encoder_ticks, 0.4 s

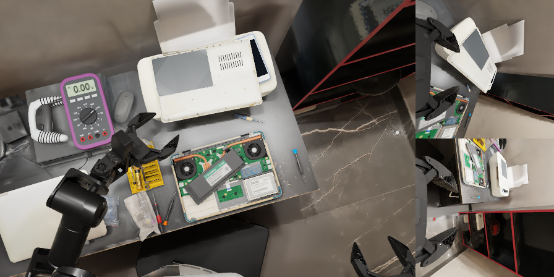R joints 32 -7 -59 -139 -2 44 79, 268 -429 197, 74 35 -57, 40 -92 -5, 92. L joints 20 24 11 -140 23 52 -19, 442 197 173, 78 -45 -44, -47 -88 5, 92. Camera 287 20 1142, 14 5 -99, 25 -97 -2
2408,1971,1378,468,2020,2546,2946,92,2270,2320,2173,456,2313,2634,1828,92

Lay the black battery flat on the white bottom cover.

2408,1971,1378,468,2020,2546,2946,92,2202,2390,1918,448,2403,2679,2087,92
